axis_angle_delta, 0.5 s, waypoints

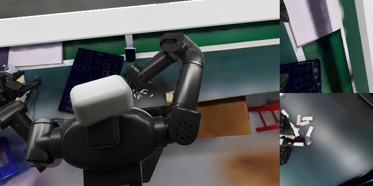R 276 -100 39, 0 1 -100, 73 69 1, 16. L 376 446 249, 74 -31 -60, -38 -92 1, 92. Camera 15 -100 1197, 20 -2 -98, -11 -99 0

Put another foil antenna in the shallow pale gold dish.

right position: -1.3 1.4 -1.1; gripper: 1.6
